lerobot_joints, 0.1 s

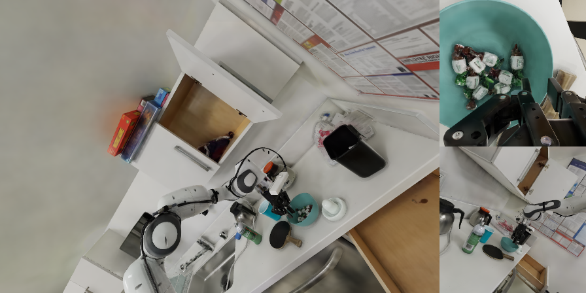R joints -1 27 -1 -104 2 118 -91, 586 -17 102, -22 3 -97, -97 6 22, 25. Camera 106 -659 637, 66 74 -9, 38 -43 -82
{"j1.pos": -1.0, "j2.pos": 27.2, "j3.pos": -1.4, "j4.pos": -104.0, "j5.pos": 2.3, "j6.pos": 118.2, "j7.pos": -91.0, "grip.pos": 29}

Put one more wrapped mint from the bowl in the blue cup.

{"j1.pos": -0.9, "j2.pos": 28.8, "j3.pos": -1.8, "j4.pos": -101.7, "j5.pos": 1.2, "j6.pos": 116.6, "j7.pos": -91.2, "grip.pos": 29}
